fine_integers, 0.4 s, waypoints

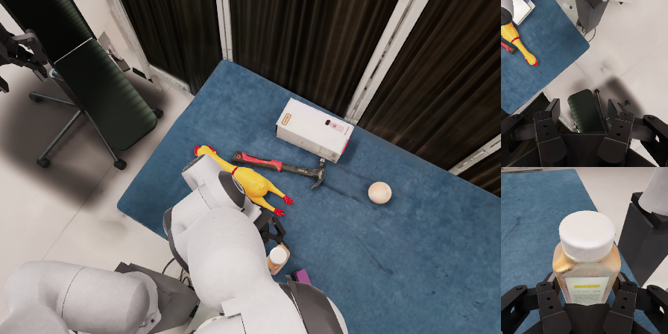R 290 -9 89, -16 -80 -58, -98 19 0, 57. L 253 522 510, 0 0 -100, -79 61 0, 58. Camera 161 -19 1092, 28 18 -94, 55 -84 0
28976,-948,8927,14563,-17702,7510,5735,25324,52214,51026,13919,-28151,22,5802

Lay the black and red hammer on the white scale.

28977,-944,9097,14526,-17710,7486,8500,25328,52203,51001,13925,-28160,17,5783
